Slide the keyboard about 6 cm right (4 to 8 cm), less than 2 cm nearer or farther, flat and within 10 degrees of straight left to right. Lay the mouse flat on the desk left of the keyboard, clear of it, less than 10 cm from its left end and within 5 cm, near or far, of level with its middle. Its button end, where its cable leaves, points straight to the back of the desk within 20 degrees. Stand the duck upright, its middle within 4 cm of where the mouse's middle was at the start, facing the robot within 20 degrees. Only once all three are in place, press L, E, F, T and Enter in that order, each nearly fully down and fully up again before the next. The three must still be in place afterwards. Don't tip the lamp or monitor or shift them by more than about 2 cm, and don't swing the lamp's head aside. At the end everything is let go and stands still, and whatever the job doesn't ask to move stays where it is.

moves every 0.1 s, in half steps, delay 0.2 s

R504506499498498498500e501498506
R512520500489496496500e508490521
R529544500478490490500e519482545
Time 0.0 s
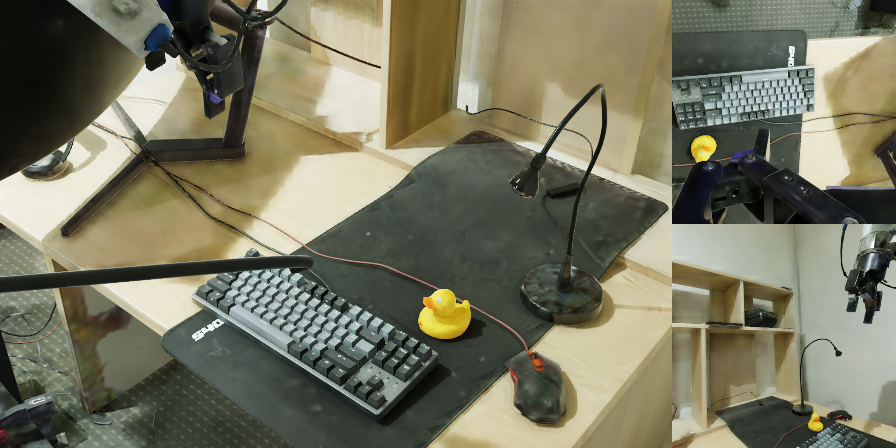C535 R462596448493595530429474565088e369533357

R547570501462482483500e534472575
R566598505449474480500e552464606
R579622508441462479500e574462632
R587642517435452483500e600466649
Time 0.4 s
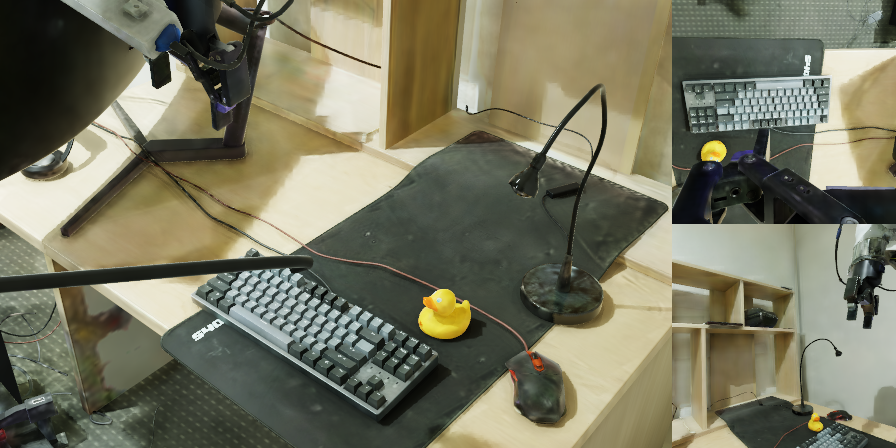C535 R463600447495597522426481564088e371532360

R589662525432440489500e626476658
R583680538436428497500e648492657
R568696555442418506500e670512651
R548708576452410516500e683532636
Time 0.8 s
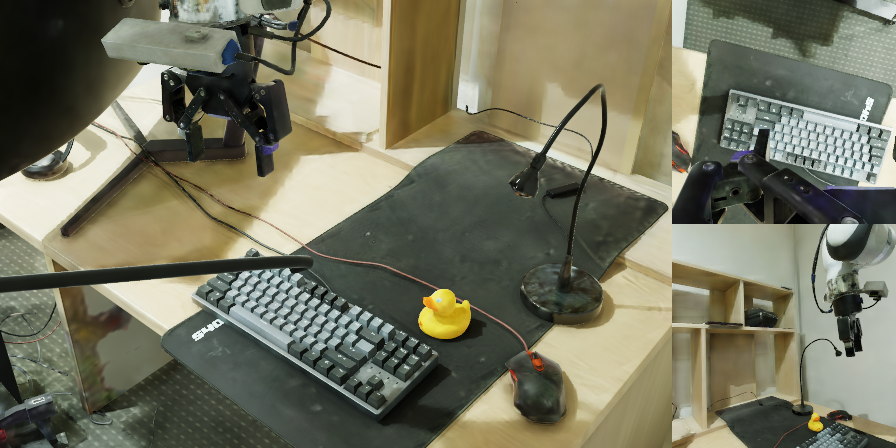C535 R472620448504599489413509549088e380527378

R522714596466406523500e690554619
R495712615479404529500e693572595
R466700633495406534500e691586567
R443678650510410539500e686598542
